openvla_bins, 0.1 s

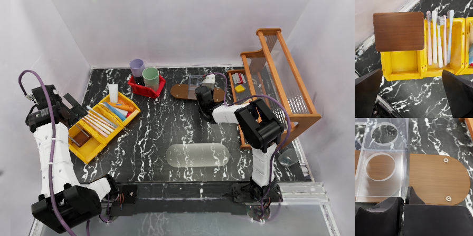R 145 -129 978, 13 -63 77, 99 8 -10, 4. L -424 17 732, -46 -1 89, 64 -69 33, 89. Camera 849, -2 -51 -86

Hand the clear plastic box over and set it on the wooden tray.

128 128 128 128 128 128 0 128 128 128 128 128 128 255
